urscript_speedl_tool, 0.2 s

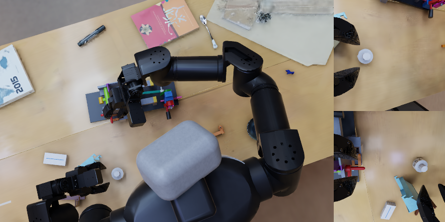R -191 1279 188, -35 88 -32, -89 -42 -19, 32. L -216 1292 -22, 48 87 12, 24 0 -97, 46. Camera 1403, 0 99 16, 100 0 0

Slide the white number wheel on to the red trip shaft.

speedl(in_tool([0.000, 0.000, 0.000, 0.00, 0.00, 0.00]), a=5) # right
rq_move(166) # right
speedl(in_tool([-0.009, 0.003, 0.060, -0.01, 0.03, 0.00]), a=5) # left
rq_move(151) # left
